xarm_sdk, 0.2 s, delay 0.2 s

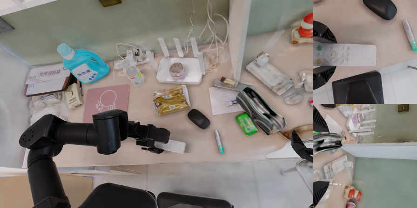R 375 -437 221, 89 38 -27, 40 -92 1, 94. L 310 60 63, -4 -26 -97, -99 13 1, 46. Camera 160 -202 939, 34 31 -89, 11 -95 -29
right.set_servo_cartesian([374.7, -436.5, 221.0, 178.5, -74.6, 24.7])
right.set_gripper_position(850)
left.set_servo_cartesian([309.9, 59.7, 62.8, 179.6, -15.1, -97.4])
left.set_gripper_position(418)

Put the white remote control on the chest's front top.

left.set_servo_cartesian([294.8, 169.4, 71.8, 180.2, -15.2, -94.0])
left.set_gripper_position(9)
